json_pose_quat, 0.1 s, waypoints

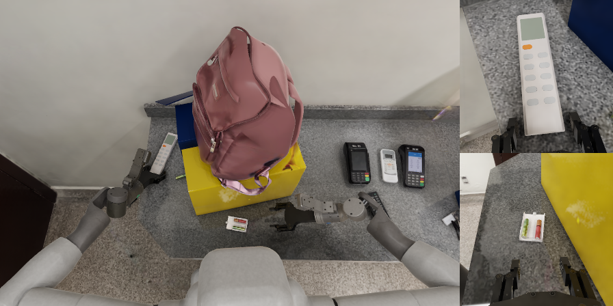R 290 -120 78, 6 89 -45, 100 -7 0, 49. L 499 297 17, 69 -26 -67, -36 -93 0, 61. Camera 36 28 1091, 44 -1 -90, -3 -100 0
{"right": {"position": [0.290, -0.120, 0.078], "rotation": [0.357, -0.625, -0.579, -0.383], "gripper": 0.049}, "left": {"position": [0.499, 0.297, 0.017], "rotation": [0.073, 0.899, -0.167, 0.398], "gripper": 0.061}}

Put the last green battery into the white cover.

{"right": {"position": [0.290, -0.121, 0.078], "rotation": [0.358, -0.624, -0.579, -0.383], "gripper": 0.050}, "left": {"position": [0.494, 0.296, 0.037], "rotation": [0.075, 0.899, -0.172, 0.397], "gripper": 0.062}}
